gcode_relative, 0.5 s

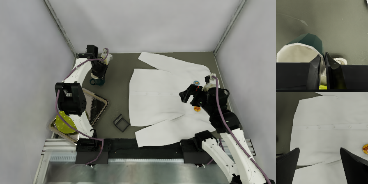R 216 -228 245, 86 25 -44, 7 -92 -39, 87. L 410 274 141, 36 -21 -91, -52 -86 -1, 7. Camera -176 13 949, 50 3 -86, 1 -100 -3

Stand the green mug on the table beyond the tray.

T2 G91 G1 X28.9 Y-1.5 Z-13.7 A-1.4 B0.3 C-3.3 S0.0
